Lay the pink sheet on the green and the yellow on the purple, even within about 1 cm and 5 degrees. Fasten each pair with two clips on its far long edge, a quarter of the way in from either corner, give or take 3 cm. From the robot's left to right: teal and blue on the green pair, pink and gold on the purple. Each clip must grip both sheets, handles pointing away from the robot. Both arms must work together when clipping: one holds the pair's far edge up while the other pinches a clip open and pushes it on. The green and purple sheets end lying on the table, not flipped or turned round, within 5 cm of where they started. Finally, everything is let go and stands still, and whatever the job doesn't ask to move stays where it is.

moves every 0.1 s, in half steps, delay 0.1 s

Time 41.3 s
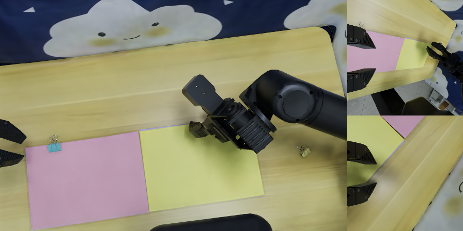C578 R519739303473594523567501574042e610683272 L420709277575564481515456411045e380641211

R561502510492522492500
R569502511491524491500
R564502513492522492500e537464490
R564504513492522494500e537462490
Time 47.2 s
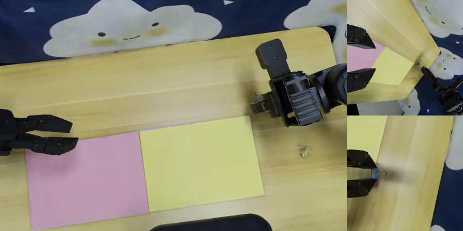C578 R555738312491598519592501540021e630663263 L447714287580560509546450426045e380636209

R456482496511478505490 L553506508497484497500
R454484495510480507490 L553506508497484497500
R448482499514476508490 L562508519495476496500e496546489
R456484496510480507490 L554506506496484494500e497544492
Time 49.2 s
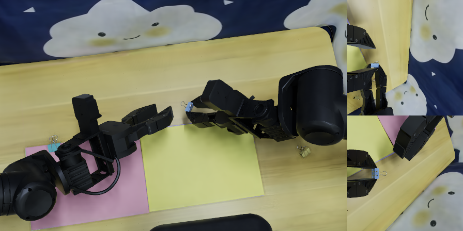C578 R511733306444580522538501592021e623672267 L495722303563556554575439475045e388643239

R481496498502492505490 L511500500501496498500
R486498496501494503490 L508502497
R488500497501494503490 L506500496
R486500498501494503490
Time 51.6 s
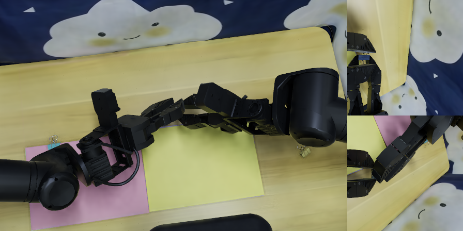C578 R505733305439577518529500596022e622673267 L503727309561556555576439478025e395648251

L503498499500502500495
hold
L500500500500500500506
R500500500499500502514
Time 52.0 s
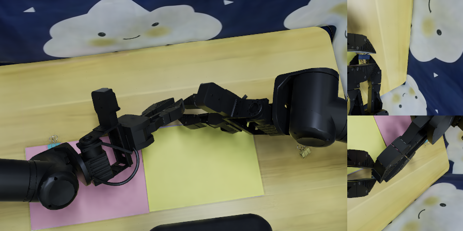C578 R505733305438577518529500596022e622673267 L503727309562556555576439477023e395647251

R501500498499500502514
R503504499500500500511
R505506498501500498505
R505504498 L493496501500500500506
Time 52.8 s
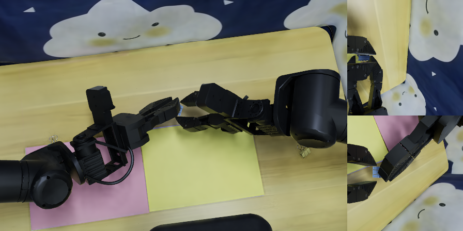C578 R505733305438576518529500596035e622673267 L500724309563556554575438476016e392645246

R496510494499496502500 L433478488501516503492
R493508495 L443486495503510503493
R483512490500492500500 L447486492504514502493
R468514488499488502500 L438492477501522503490
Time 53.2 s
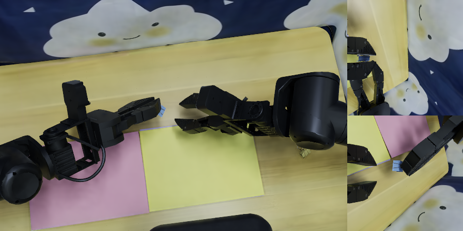C578 R504735304437576516526501597035e622674267 L490720305569555547572439467014e385640233

R460514487498486504500 L424490484503520503490
R455514489501484503500 L427488483503520503490e480516428
R446514485501480503500 L427490481503522503490e485522436
R442514483500480504500 L429488482504522502490
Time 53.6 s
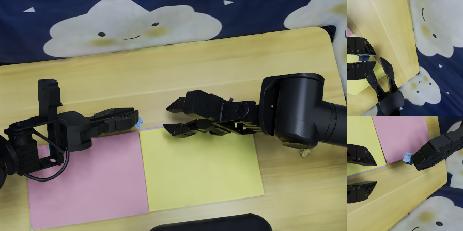C578 R495737301434575509515501599035e616677270 L477718299575556534566440454014e381640219

R439514484500480504500 L429488482504520502490
R440516482500478504500 L432490481503520503490
R446514485500480504500 L440490487502518501490
R472510494499490502500e475516507 L466492498502508501490
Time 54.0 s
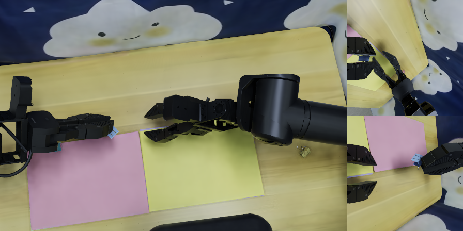C578 R483740297431572499499501600035e608681274 L463716293580557521557442442014e379644211

R476508496500492500500e479514504 L480500500501502503490
R471508491501492503500 L485498494500504500490
R470510489501490503500 L485498495500504500490
R477510492500490500500 L486500498500504500490
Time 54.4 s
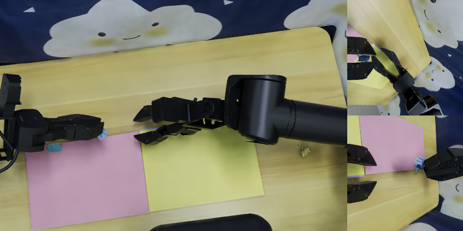C578 R477741295430571494492501600035e603683276 L459715292580557518555442439014e379645209

R482506496500494500500 L488500497
R485504500501496503500 L490500498
R487504499499494502500 L496500500
R488506497
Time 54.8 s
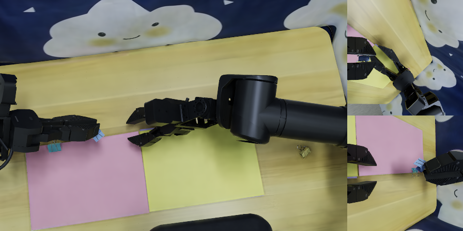C578 R473742294430570491487501599035e600684277 L457715291580557517554442438014e379646208

R487504499502496501500
R486506496502494501500
R492504499
hold
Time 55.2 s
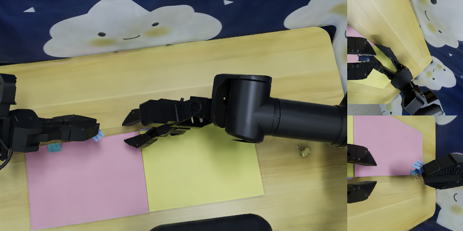C578 R471743293430570488484500599035e598684278 L457715291580557517554442438014e379646208

hold
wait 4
R502512501 L501500498502506501490
R501524503 L501502498502510501490
R503536499 L503510497501516503490
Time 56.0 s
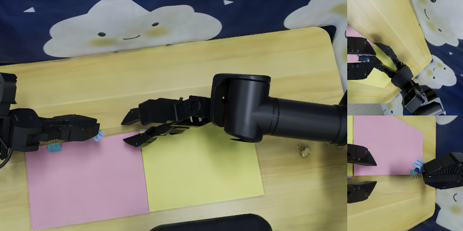C578 R470744294429570489484499599035e597684278 L457715291581557515552443437014e379644210

R503540497 L505512493501522503490
R503534497 L505514493501526503490
R502526496 L505516493501526503490
R500514496499500497465 L505516493503526503490
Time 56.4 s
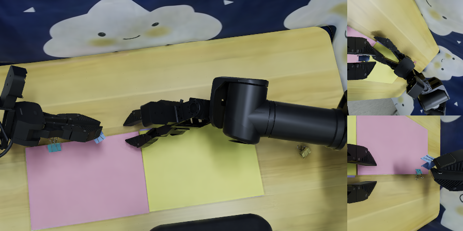C578 R471750294430570489484500599035e597686277 L459717290582557502541444428014e382636221

R500506496499500497465 L505516493503526503490
R500488496500500500475 L505514493501528503490
R502474496500500500492 L507514494501528503490
R501448492499500502492 L506514496503524503490
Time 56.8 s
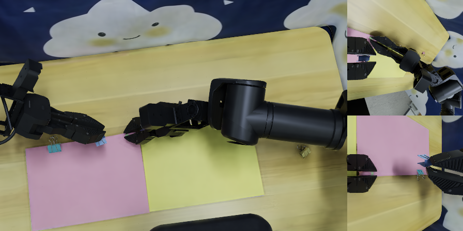C578 R471751293431571488484501599008e597686277 L460720288580559487527445421014e386633232

R502430490501500503492 L504512495503524503490
R501448494 L503506497502514501490
R501452487 L502504501502508501490
R507452479 L501504498500508500490
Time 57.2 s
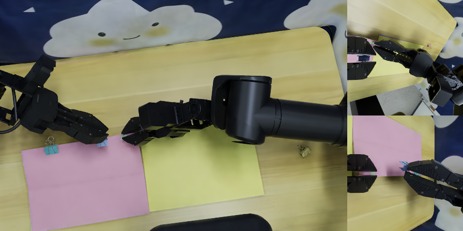C578 R471741291430570488483501599009e598684278 L461721288577560477517447417014e389632239

R502452481 L502502501500506500490
R504464482e502504496
R504472480e502506496
R501476478
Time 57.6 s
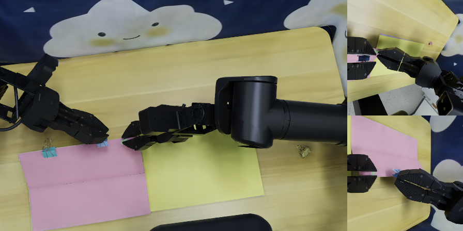C578 R472733287430571488483500599009e599683278 L461722288576560475514447417014e390633241

R503482484
R503484488
R502490490
R502490490
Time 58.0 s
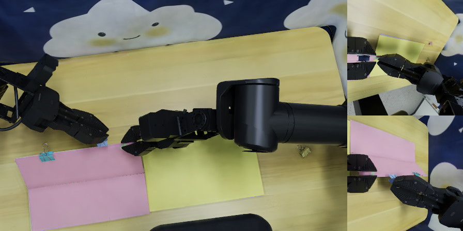C578 R472730283430570488483500599009e599683278 L461722288576560475514447416014e390633241

R503490488
R503488488
R502490490
R502494495
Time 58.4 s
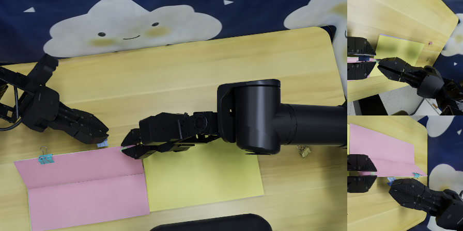C578 R473728281430570488483500599009e599683278 L461722288576560475514447416014e390633241

hold
hold
hold
L500504496
L502508490
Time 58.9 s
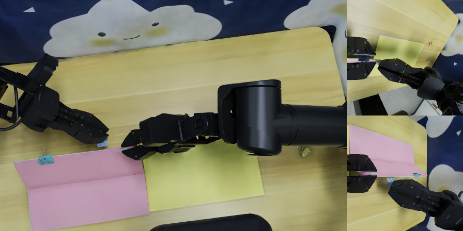C578 R473727281430570488483500599009e600683278 L461722288576560475514447416014e390633241

L502508490
L500510489
L501512492
L501512492
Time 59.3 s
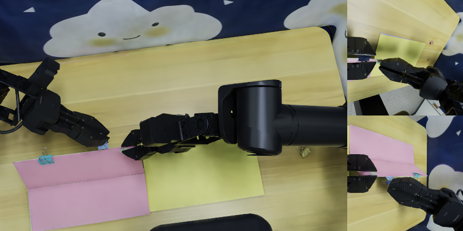C578 R473727281430570488483500599009e600683278 L462723286576560475514447416014e390633241

L500512491
L500512491
L501510492
L501512492
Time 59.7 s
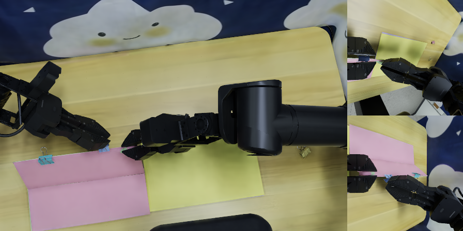C578 R473727281430570488483500599009e600683278 L462725285576560475514447416014e389634240

L501514492
L500512491
L500510491
L500512491
